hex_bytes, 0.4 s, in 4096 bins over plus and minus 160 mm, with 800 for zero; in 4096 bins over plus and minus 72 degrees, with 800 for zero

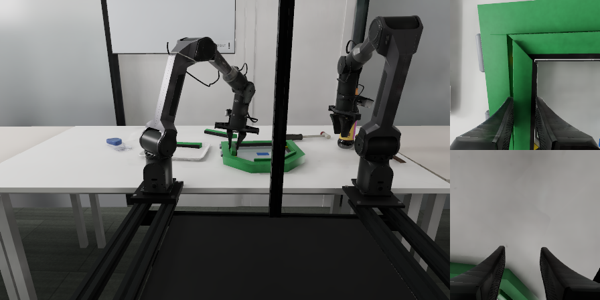R 403 270 981, 0 100 -1, 18 -1 -98, 37. L 32 340 1054, -15 98 10, 99 15 2, 22. Camera 386, 0 32 95, 100 1 0

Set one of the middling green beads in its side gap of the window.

8008008008008008009DB7FF8038017FE8017FBE9E
